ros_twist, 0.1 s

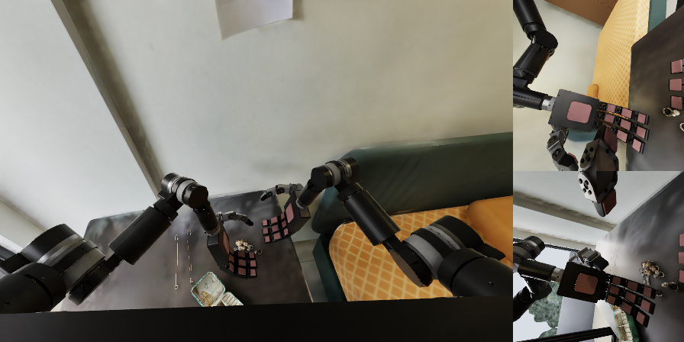R 595 -42 192, 78 50 -38, -59 38 -71, 117, tips -37 84 168, 71 208 224, 68 235 199, 66 254 167. L 497 -2 168, 74 -39 -55, 67 48 56, 117, tips -34 -91 163, 58 -217 210, 51 -241 183, 49 -259 151. Base. Camera 104 1 924, 69 -3 -73, -3 -100 1

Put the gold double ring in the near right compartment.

right_twist: {linear: {x: 0.008, y: 0.005, z: -0.003}, angular: {x: 0.00, y: 0.00, z: 0.00}}
right_gripper: {position: 0.117}
right_thumb: {thumb_x: 0.000, thumb_y: 0.000, thumb_z: 0.000}
right_index: {index_x: 0.000, index_y: 0.000, index_z: 0.000}
right_middle: {middle_x: 0.000, middle_y: 0.000, middle_z: 0.000}
right_ring: {ring_x: 0.000, ring_y: 0.000, ring_z: 0.000}
left_twist: {linear: {x: 0.010, y: 0.005, z: -0.007}, angular: {x: 0.00, y: 0.00, z: 0.00}}
left_gripper: {position: 0.117}
left_thumb: {thumb_x: 0.000, thumb_y: 0.000, thumb_z: 0.000}
left_index: {index_x: 0.000, index_y: 0.000, index_z: 0.000}
left_middle: {middle_x: 0.000, middle_y: 0.000, middle_z: 0.000}
left_ring: {ring_x: 0.000, ring_y: 0.000, ring_z: 0.000}
cmd_vel: {linear: {x: 0.000, y: 0.000}, angular: {z: 0.00}}
